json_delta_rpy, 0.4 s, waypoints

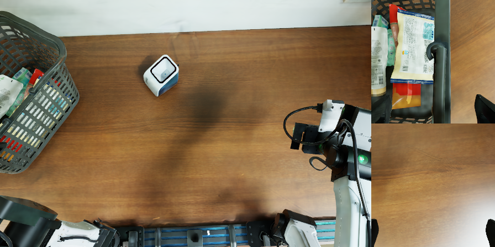R 245 -325 214, 54 -13 -83, -17 -99 4, 97. L 242 491 286, 59 -19 -79, -49 -86 -16, 76. Camera 15 30 919, 36 -2 -93, -5 -100 0

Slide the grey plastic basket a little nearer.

{"right": {"position": {"x": 0.0, "y": 0.0, "z": -0.1}, "rotation": {"roll": 0.0, "pitch": 0.1, "yaw": 0.0}}, "left": {"position": {"x": 9.2, "y": -10.6, "z": -15.1}, "rotation": {"roll": 0.9, "pitch": 1.6, "yaw": -1.6}}}
